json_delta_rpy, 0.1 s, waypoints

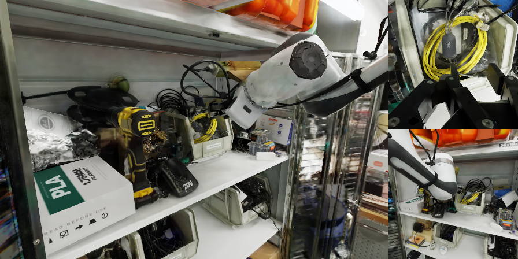R 729 72 181, 91 -9 -41, -10 -99 -2, 43. Camera 163 460 287, 86 -46 -21, -47 -88 1

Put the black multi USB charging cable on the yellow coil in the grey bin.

{"arm": {"position": {"x": -1.8, "y": -0.2, "z": -0.6}, "rotation": {"roll": -0.6, "pitch": -0.2, "yaw": -0.4}}}
